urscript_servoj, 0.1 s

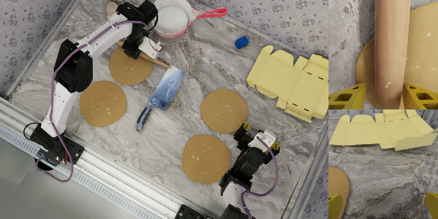R joints -1 89 20 42 7 1, 375 -332 68, 89 -14 -44, -13 -99 5, 93. L joints -12 139 120 -71 0 79, 462 222 24, -1 0 -100, -100 -2 1, 39. Camera 104 -94 1062, 18 10 -98, 48 -88 0
servoj([-0.0201, 1.5462, 0.3529, 0.7391, 0.1235, 0.0121]) # right
rq_move(0) # right
servoj([-0.2059, 2.4186, 2.0880, -1.2375, 0.0070, 1.3768]) # left
rq_move(148) # left

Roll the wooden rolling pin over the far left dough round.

servoj([-0.2049, 2.4232, 2.0898, -1.2356, 0.0069, 1.3759]) # left
rq_move(150) # left
